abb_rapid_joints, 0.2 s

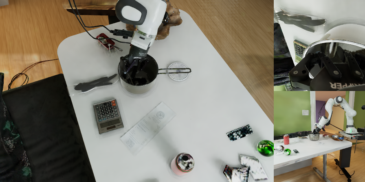R joints -3 40 16 -111 -86 149 56, 646 101 52, 43 -32 -84, -35 80 -48, 42. Camera 1125 140 823, -46 0 -89, -2 100 1
MoveAbsJ [-3.0,39.5,16.0,-111.4,-86.3,149.0,56.5], vmax, fine, tool0;
g_MoveTo 42.4;

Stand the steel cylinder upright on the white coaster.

MoveAbsJ [-2.1,43.3,15.2,-107.7,-88.2,149.1,57.6], vmax, fine, tool0;
g_MoveTo 41.6;
